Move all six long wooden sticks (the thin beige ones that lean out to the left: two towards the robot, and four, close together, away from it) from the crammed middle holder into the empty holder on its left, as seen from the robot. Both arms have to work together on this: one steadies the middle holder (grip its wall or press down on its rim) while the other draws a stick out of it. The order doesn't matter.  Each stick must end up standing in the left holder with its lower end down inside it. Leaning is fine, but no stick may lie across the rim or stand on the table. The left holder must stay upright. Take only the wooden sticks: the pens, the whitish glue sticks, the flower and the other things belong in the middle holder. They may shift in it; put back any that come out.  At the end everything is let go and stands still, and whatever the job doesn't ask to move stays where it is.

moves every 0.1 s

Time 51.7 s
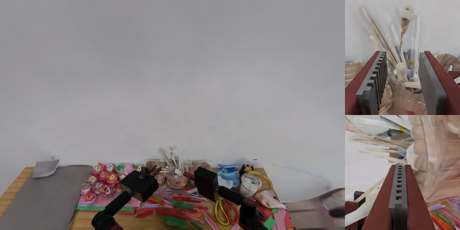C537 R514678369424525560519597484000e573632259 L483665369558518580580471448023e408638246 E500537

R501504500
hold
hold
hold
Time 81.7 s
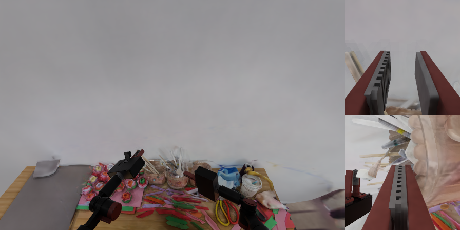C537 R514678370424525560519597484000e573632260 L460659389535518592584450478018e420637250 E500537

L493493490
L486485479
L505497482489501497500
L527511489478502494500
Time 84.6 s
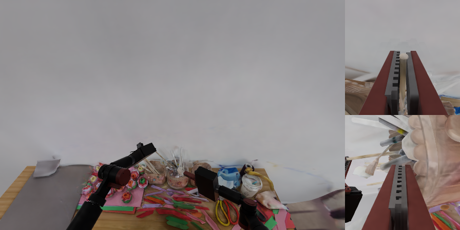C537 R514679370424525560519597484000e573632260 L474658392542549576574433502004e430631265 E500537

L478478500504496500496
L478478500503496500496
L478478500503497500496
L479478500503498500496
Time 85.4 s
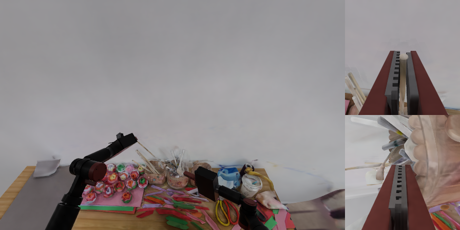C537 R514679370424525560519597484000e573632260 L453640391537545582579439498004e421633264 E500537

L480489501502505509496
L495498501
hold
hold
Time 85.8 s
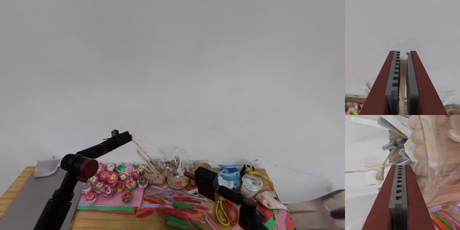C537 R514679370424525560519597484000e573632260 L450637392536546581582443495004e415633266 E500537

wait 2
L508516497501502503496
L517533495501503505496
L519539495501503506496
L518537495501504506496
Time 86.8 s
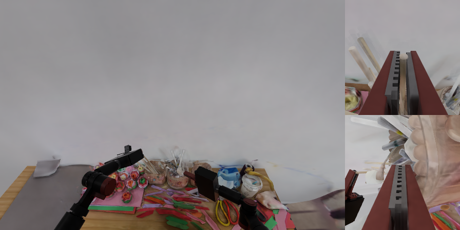C537 R514679370424525560519597484000e573632260 L459660388537548579586450490004e418635260 E500537

hold
hold
hold
hold
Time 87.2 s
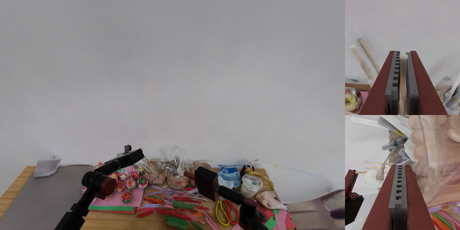C537 R514679370424525560519597484000e573632260 L459659388537548579586450490004e418635260 E500537

hold
hold
hold
hold
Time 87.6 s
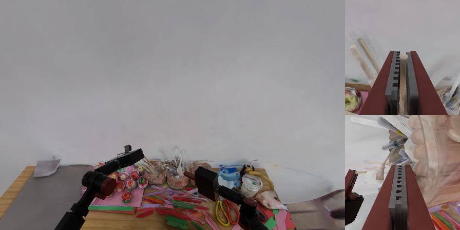C537 R514679370424525560519597484000e573632260 L459659388537548579586450490004e418635260 E500537

L500500500500500500518
L499500500501500500518
L500500500500500500512
hold
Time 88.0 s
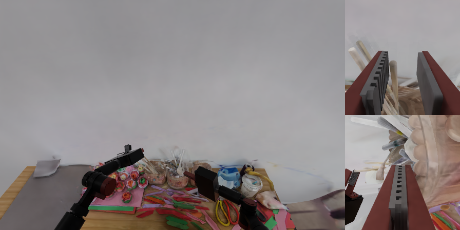C537 R514679370424525560519597484000e573632260 L459659389537548580586450490021e418635260 E500537

hold
hold
R500488500 L493491493
R501476500 L487481485
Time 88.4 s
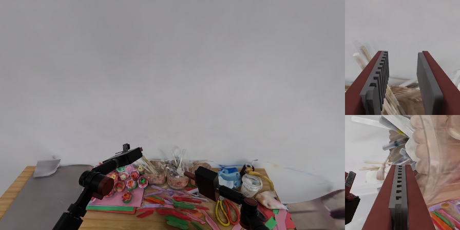C537 R515677370425526560520597483000e573632257 L457655387537547580586450490021e417635258 E500537

R511477489 L484479476
R523480479501501499500 L482482468
R528487472500503499500 L480485461
R532490470499503499500 L479486456
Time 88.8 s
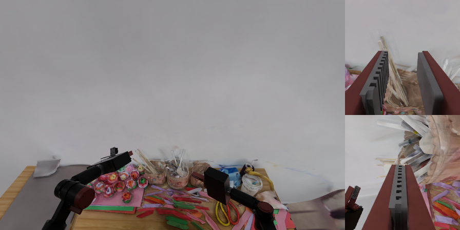C537 R525669361426527562521596483000e574635245 L449647373536547580586450490021e412638247 E500537

R532492469499503499500 L479488455
R533492470500503500500 L479486456
R518495482 L488494474
R504499496 L497500494
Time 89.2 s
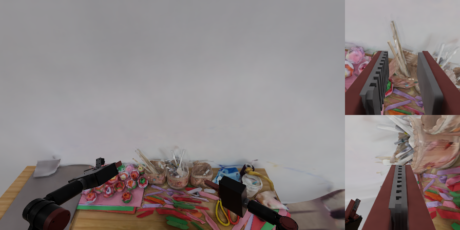C537 R536667351429528565521596482000e578636233 L442644358536548580586451490021e407639235 E500537

hold
hold
hold
hold
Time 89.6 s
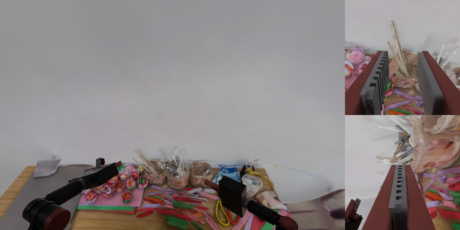C537 R536667351429528565521596482000e578636233 L442644358536548580586451490021e407639235 E500537

hold
hold
hold
hold
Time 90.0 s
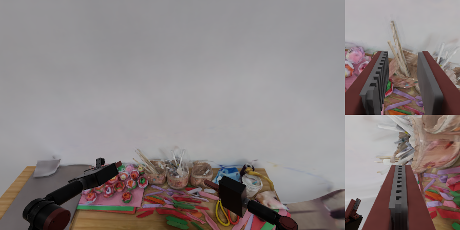C537 R536667351429528565521596482000e578636233 L442644358536548580586451490021e407639235 E500537

hold
hold
hold
hold
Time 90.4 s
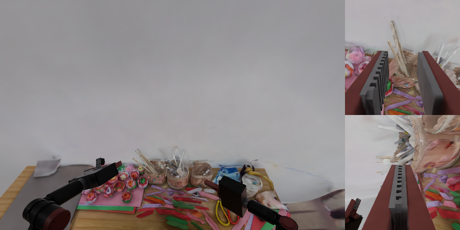C537 R536667351429528565521596482000e578636233 L442644358536548580586451490021e407639235 E500537

done
